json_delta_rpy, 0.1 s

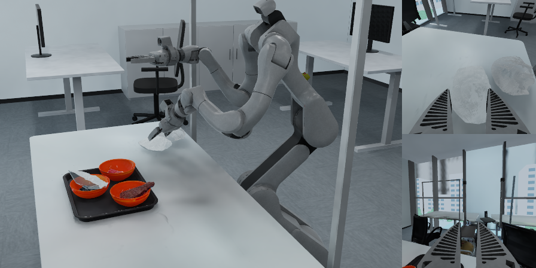R 567 -181 462, 87 50 3, 50 -87 0, 35. L 460 -194 91, 38 -63 -68, -86 -51 0, 82. Base. Camera 535 1901 864, -13 -93 -34, -99 13 0

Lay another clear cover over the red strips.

{"right": {"grip": 0.30}, "left": {"position": {"x": 3.5, "y": -8.9, "z": -12.5}, "rotation": {"roll": 0.0, "pitch": 0.0, "yaw": 0.3}, "grip": 0.69}}
